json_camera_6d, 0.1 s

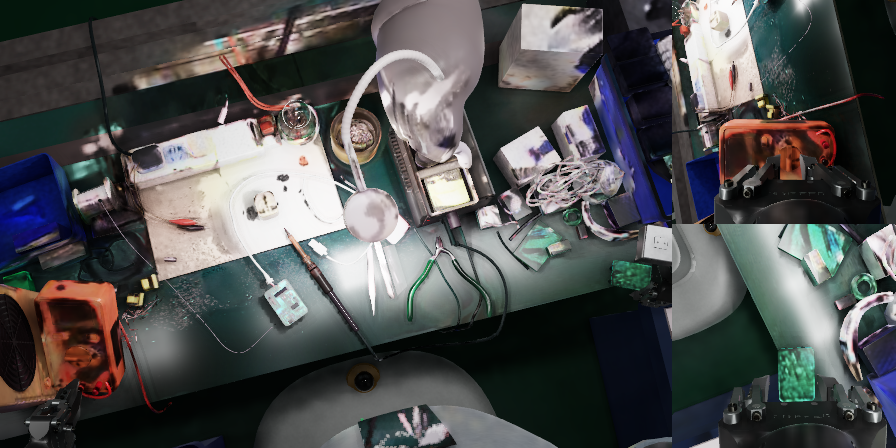R 462 83 1082, 0 19 98, 19 -96 19, 52. L -351 225 948, 0 -44 90, -2 90 44, 22. Camera 1108, 0 -19 -98
{"right": {"position": [0.462, 0.083, 1.082], "rotation": [-0.981, -0.190, 0.036, 0.193, -0.963, 0.190], "gripper": 0.052}, "left": {"position": [-0.351, 0.225, 0.948], "rotation": [1.000, 0.018, 0.010, -0.020, 0.895, 0.445], "gripper": 0.022}}

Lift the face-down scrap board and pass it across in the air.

{"right": {"position": [0.461, 0.082, 1.090], "rotation": [-0.982, -0.188, 0.032, 0.191, -0.963, 0.189], "gripper": 0.053}, "left": {"position": [-0.351, 0.225, 0.948], "rotation": [1.000, 0.018, 0.011, -0.021, 0.895, 0.445], "gripper": 0.022}}
